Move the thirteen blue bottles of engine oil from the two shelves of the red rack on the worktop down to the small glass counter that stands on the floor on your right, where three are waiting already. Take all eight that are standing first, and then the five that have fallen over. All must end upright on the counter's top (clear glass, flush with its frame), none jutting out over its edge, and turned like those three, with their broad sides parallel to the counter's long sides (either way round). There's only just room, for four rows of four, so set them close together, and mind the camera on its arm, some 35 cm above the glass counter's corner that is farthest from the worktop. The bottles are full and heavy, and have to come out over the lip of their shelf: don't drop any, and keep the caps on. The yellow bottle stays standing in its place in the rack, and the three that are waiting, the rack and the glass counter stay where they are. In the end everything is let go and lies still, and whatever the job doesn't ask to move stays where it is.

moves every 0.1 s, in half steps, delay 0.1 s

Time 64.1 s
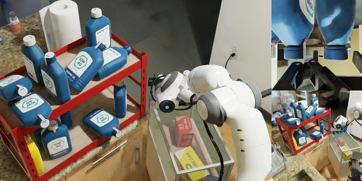C546 R531807576498537593400498499065e577711441

R530414363497496497500
R532428328493494496500
R532434307490492497500
R526436301488490499506
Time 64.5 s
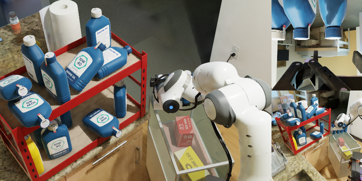C546 R533798562496540592400499496065e580698431

R520434299488486499506
R490434307492482500500
R464436318496480501500
R430440335501476502500
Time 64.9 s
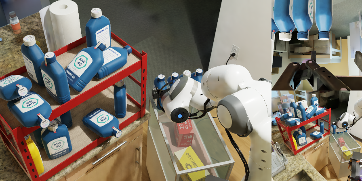C546 R532791535490548587401500488071e584684413

R407444349503474503500
R389450367505472504500
R381452381507472506500
R373454394508472507500
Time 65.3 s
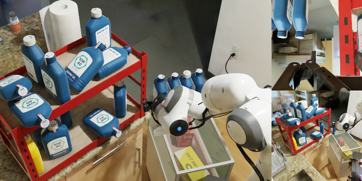C546 R516785513477548584404500473071e586679399

R366456402508472507500
R362458411508472507500
R357458418510472507500
R351458425510472509500
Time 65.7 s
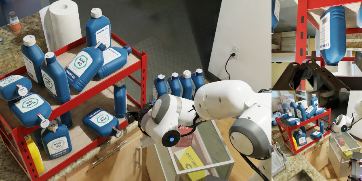C546 R496782497462546580409499458071e584678394

R348456430512472510500
R340458434512472510500
R338464435512472508500
R333470438512470508500
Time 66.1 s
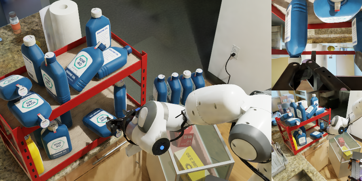C546 R474776483449542575417498445071e581678392

R330472439513468506500
R328474439515468506500
R326474440514468508500
R332476442516470511500
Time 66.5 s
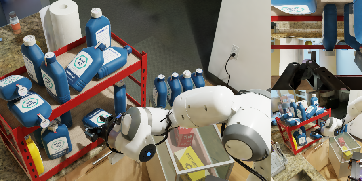C546 R452773470437538567427498432071e575680395

R337476444515470513500
R366482460514476510500
R393484475512482510500
R429488494510490509500
